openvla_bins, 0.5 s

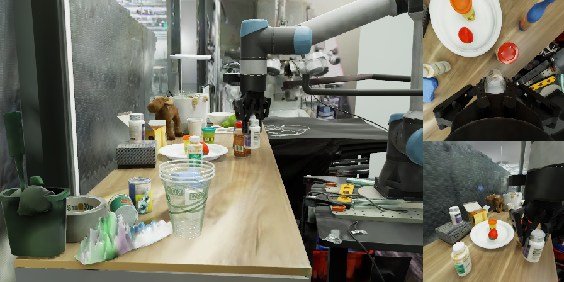R 118 -38 1256, 0 98 19, 76 -12 64, 43. Camera 307, 0 -98 -19

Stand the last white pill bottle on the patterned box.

29 99 104 128 128 128 9
